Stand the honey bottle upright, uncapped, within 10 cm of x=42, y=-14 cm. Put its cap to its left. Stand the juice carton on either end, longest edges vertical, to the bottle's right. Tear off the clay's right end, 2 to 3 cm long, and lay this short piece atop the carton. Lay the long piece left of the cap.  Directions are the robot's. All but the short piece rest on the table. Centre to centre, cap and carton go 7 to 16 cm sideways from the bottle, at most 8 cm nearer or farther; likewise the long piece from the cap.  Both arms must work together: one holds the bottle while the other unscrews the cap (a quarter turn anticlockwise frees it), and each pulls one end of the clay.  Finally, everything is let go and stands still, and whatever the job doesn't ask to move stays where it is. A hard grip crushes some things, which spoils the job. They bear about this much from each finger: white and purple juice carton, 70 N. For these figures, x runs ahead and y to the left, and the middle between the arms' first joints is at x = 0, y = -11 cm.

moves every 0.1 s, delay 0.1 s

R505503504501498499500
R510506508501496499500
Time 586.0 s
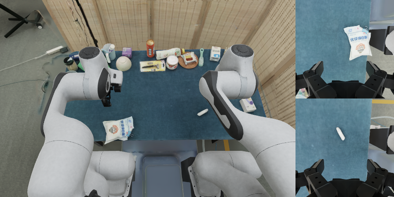C565 R574699342500600499500499400085e575615224 L448701342500600496500496400085e451615226

R524515519502489497500
R538524529501484495500
R552535540500478493500
R561542548500474492500
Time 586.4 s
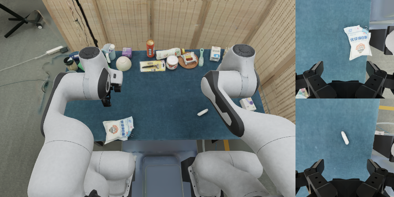C565 R580702347504600503510502401085e576613228 L448701342500600496500496400085e451615226

R566545553500472491500
R567545556500471491500
R568545557500471491500
R568544558501470491500
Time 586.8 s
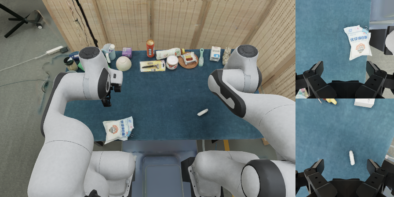C565 R598713361511599508537503407085e578608246 L448701342500600496500496400085e451615226

R568544558502470491500
R569545558502470491500
R569545558503470491500
R570546558504470491500
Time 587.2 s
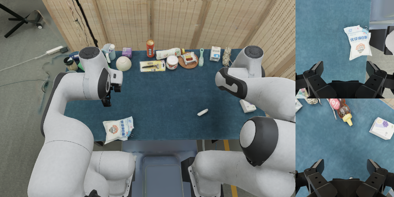C565 R616725377515598516563503422085e581608268 L448701342500600496500496400085e451615226

R569546559504470492500
R569547559505470492500
R565549557505472493500
R560551555505474494500
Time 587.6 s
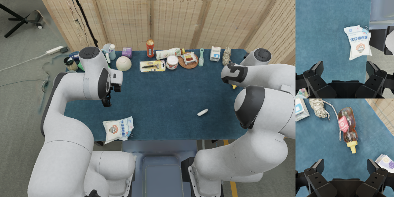C565 R635736392516595527583502444085e586613290 L448701342500600496500496400085e451615226

R547552545504479496500
R536551537504484497500
R521541526503490499500
R510532518503494500500
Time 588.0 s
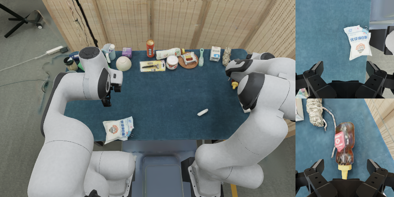C565 R649750403514593533593500462085e596623305 L448701342500600496500496400085e451615226

R504518512502497500500
R501508509
R501503506
R501501505
